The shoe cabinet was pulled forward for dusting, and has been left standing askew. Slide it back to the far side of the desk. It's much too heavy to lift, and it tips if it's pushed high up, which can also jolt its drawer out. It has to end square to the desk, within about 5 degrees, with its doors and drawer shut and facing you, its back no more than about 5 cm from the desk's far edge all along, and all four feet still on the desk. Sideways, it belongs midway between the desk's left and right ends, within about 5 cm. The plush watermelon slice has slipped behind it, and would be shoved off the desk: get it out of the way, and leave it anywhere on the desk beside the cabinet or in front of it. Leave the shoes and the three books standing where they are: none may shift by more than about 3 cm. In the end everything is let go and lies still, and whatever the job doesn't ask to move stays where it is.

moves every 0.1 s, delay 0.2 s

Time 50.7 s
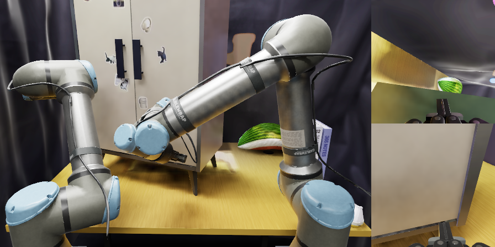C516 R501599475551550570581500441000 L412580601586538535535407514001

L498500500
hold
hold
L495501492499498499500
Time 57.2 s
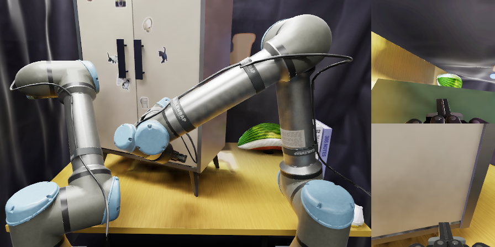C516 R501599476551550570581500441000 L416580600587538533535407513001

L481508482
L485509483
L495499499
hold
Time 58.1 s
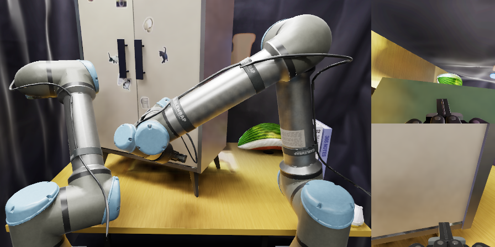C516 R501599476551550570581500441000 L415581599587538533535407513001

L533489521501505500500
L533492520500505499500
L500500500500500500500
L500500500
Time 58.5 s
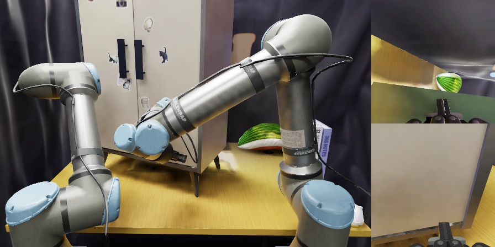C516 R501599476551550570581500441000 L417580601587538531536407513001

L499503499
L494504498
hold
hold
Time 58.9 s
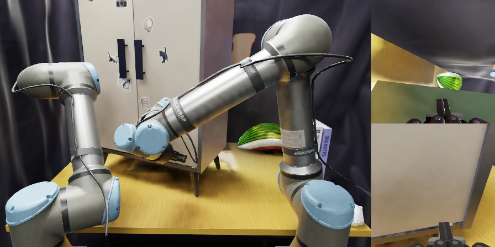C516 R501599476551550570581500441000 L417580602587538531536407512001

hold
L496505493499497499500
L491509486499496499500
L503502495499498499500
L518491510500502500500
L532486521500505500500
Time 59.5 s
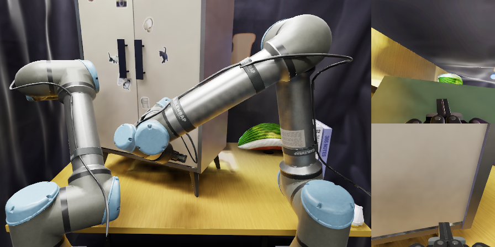C516 R501599476551550570581500441000 L416582599587537533535407514001

L533489520500505500500
L500500500500500500500
L500500500
L487508487
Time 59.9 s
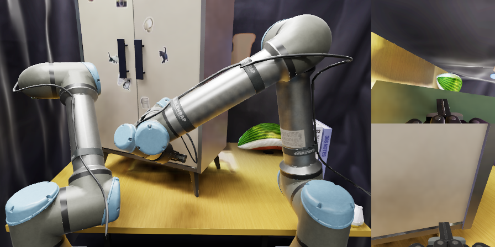C516 R501599476551550570581500441000 L420580603587538531536407513000

L491502494
L495498499
L500497500
L500498500
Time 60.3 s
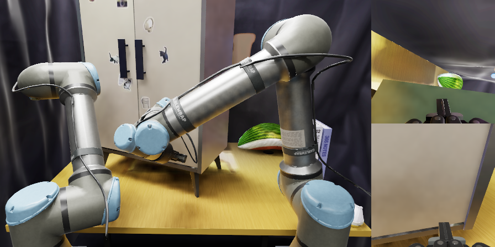C516 R501599476551550570581500441000 L418582601587538532535407514001

L500498500
L497498494
L495497488500499500500
L507494496500501500500
L521491510500503500500
L532489520501505500500
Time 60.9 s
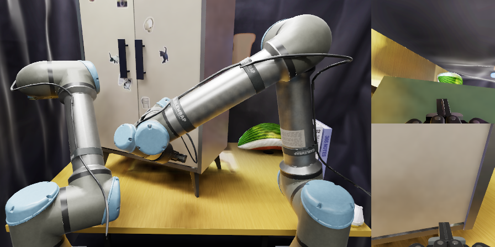C516 R501599476551550570581500441000 L417581599587538532535407514001

L533491520500505499500
L500500500500500500500
L500500500
L499503498
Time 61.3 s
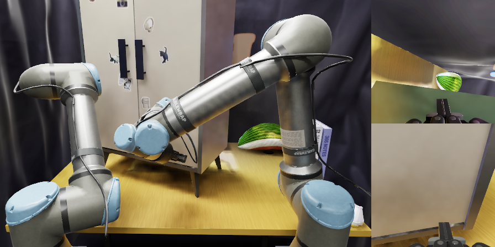C516 R501599476551550570581500441000 L420579603587538530536408512001

L497501499
hold
hold
L493505492499498499500
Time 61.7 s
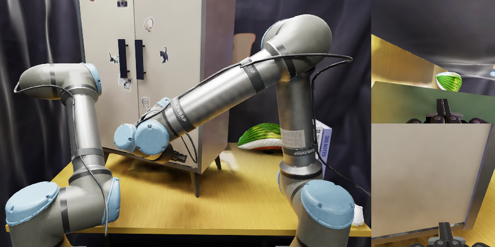C516 R501599476551550570581500441000 L420579603587538530536408512001

L487510484499496499500
L499505493500498499500
L518494509501502500500
L532488521501505500500
L534490520499506500500
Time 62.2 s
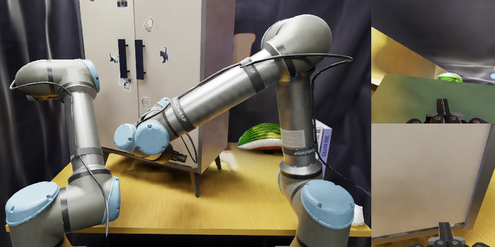C516 R501599476551550570581500441000 L420580601587537532535407513001

L535492516499505499500
L500500500500500500500
L500500500500500500500
L485505489
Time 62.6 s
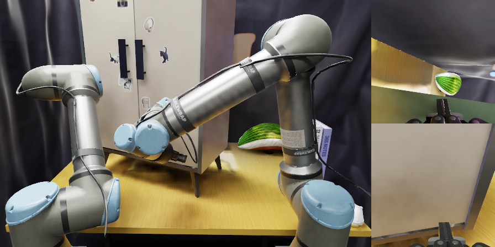C516 R501599476551550570581500441000 L425578607588538529536407512000

L488505490
L497499498
L500499500
hold
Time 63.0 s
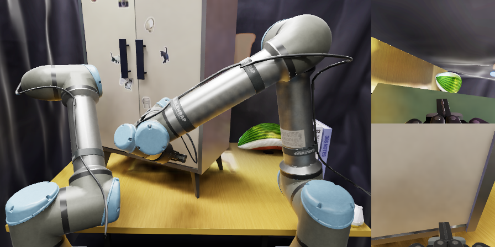C516 R501599476551550570581500441000 L421579604588538530536407512001

hold
hold
hold
L489501499504499503500
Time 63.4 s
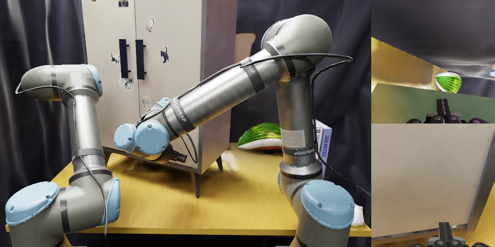C516 R501599476551550570581500441000 L421579604588538530536407511001

L478502497507498506500
L465505480513497512500
L461506464517496516500
L462511448518496518500
L466513444516496517500
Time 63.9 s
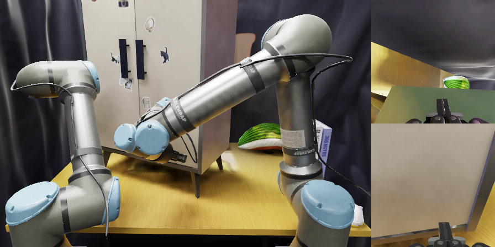C516 R501599476551550570581500441000 L413580600583543536545411503001

L467516442513496515500
L465517443512496515500
L462517445512495515500
L460517446512495516500
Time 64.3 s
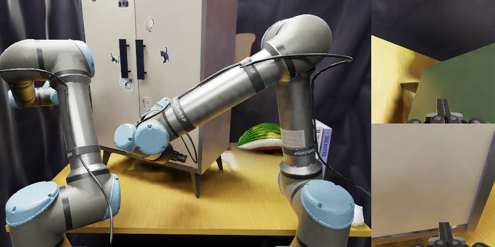C516 R501599476551550570581500441000 L399587578569551551564424489001

L459516446512494516500
L459515447512494517500
L464513444513493518500
L469512441515493518500
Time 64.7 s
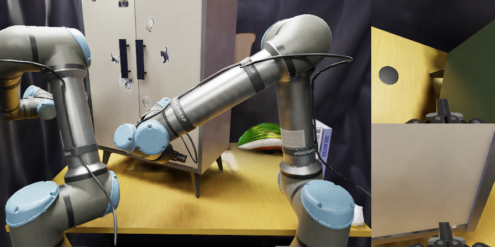C516 R501599476551550570581500441000 L387592561557555561577438484001

L489511438516494519500
L505510437516495520500
L531508445514498520500
L543506453513500519500
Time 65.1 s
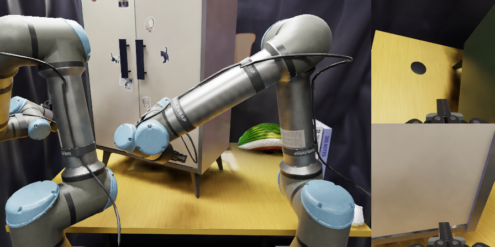C516 R501599476551550570581500441000 L378597539538554575590461482001

L554505473510504518500
L556505486508505518500
L543504506504504515500
L529504514502503511500
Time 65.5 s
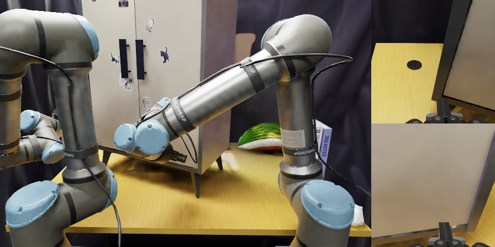C516 R501599476551550570581500441000 L394599525527549583596487477001

L511502514500501505500
L505500506
hold
hold
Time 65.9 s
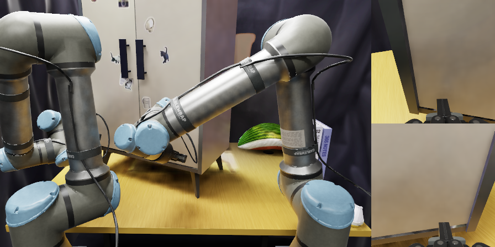C516 R501599476551550570581500441000 L403600528523550583596500473001

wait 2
L499498504501501500500
L498497509501502500500
L498496514500503500500
L498497515
L498496515500503500500
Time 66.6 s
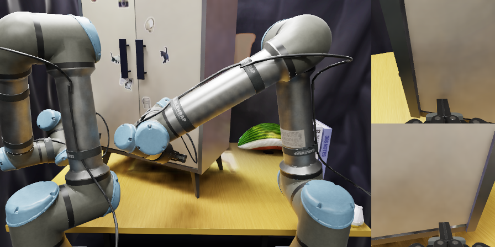C516 R501599475551550570581500441000 L403599531525550583596500472001

L500500500500500500500
L500500500
L502503488
L503502491
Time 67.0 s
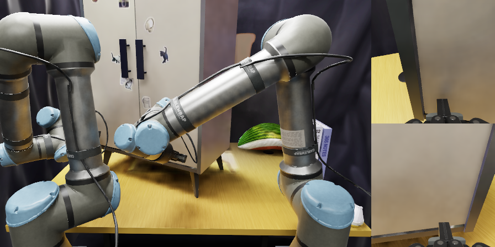C516 R501599475551550570581500441000 L402599532526550583596500471000

L500501496
hold
hold
hold
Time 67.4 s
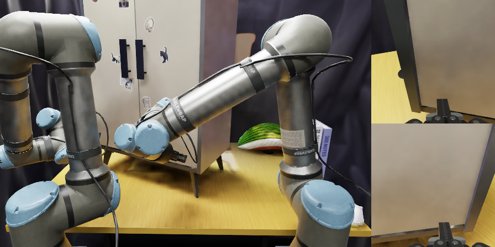C516 R501599475551550570581500441000 L402599530525551583596500471000

L501501505
L502502510501501500500
L501500516501503500500
L500497518501504500500
L499494520500504500500
L501494520500504500500
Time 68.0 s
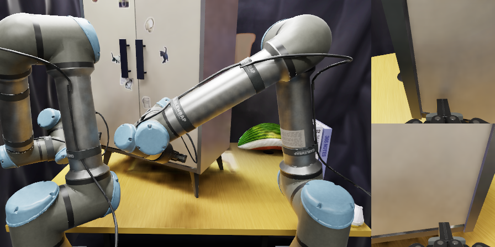C516 R501599475551550570581500441000 L402599534526550583595500470000

L500500500500500500500
L500500500
L501505485
L501502495
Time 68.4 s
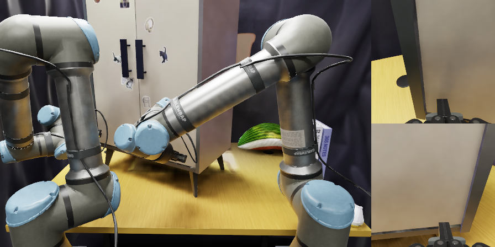C516 R501599476551550570581500441000 L402599537528550582594500467000

L500502496
hold
hold
hold
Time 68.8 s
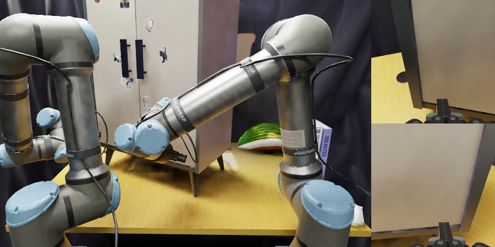C516 R501599476551550570581500441000 L402600534528550582595500468000

hold
L504500508500501500500
L507500515500502500500
L506498521500503500500
L502496520499503500500
L500495520499504500500
L500500500500500500500
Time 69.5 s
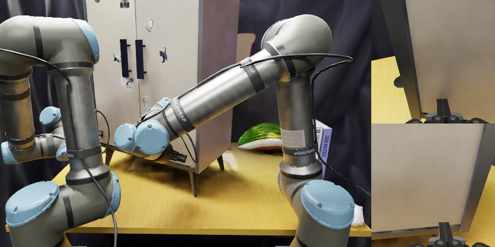C516 R501599476551550570581500441000 L403599540530550581594500466000

L500500500
L500502498
L500502496
hold
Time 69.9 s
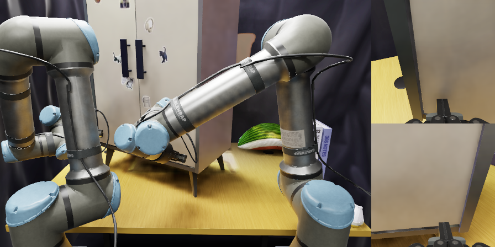C516 R501599476551550570581500441000 L403599539530550581594500466000

hold
L502499501
L503498502
L502496509
L500495515500502500500
L500495520500503500500
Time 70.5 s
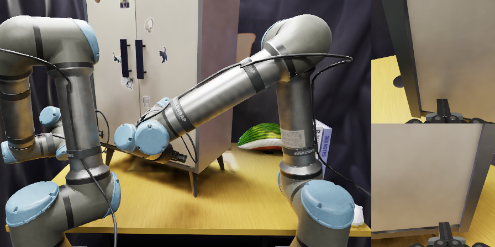C516 R501599476551550570581500441000 L404599539530550581594500466000

L500500500500500500500
L500500500
hold
L500502495
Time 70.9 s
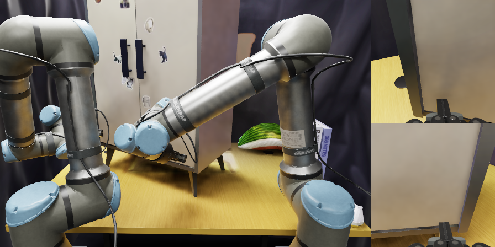C516 R501599476551550570581500441000 L403599540529550581594500466000

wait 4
L502500501
L503501503
L502499509500502500500
L500497516
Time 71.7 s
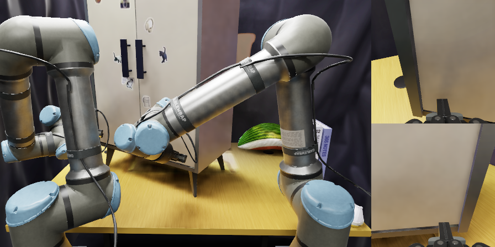C516 R501599476551550570581500441000 L404599540530550581594500466000

L500495520500504500500
L500500500500500500500
L500500500
hold
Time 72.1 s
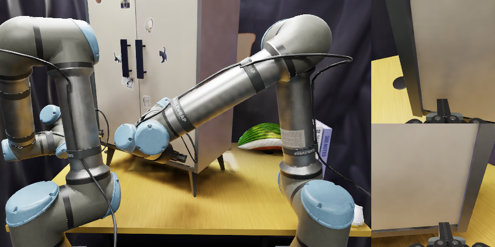C516 R501599476551550570581500441000 L403599541531551581594500465000

L500502497
hold
hold
L502500503
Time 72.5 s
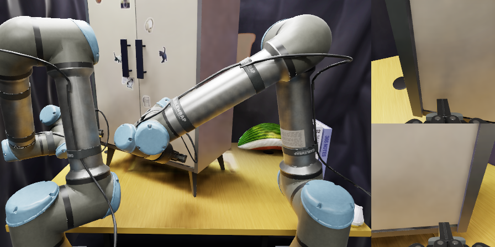C516 R501599476551550570581500441000 L404599541531551581593500465000

L503500506
L503498514501502500500
L501496519500504500500
L501494522500505500500
L500500500500500500500
L500500500500500500500
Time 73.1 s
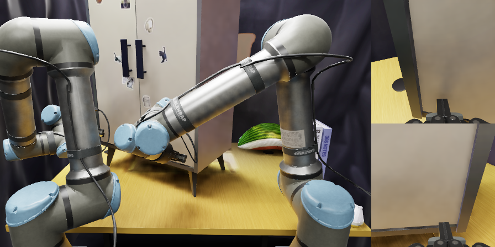C516 R501599476551550570581500441000 L403599544532550580593500463000

L501500494
L502503492
L500501496
hold
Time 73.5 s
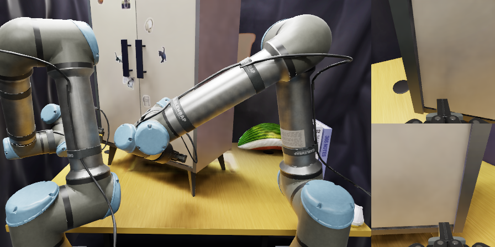C516 R501599476551550570581500441000 L404599543532550580593500463000

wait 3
L504502508500502500500
L507503516500503500500
L506500523500504500500
L503497522500504500500
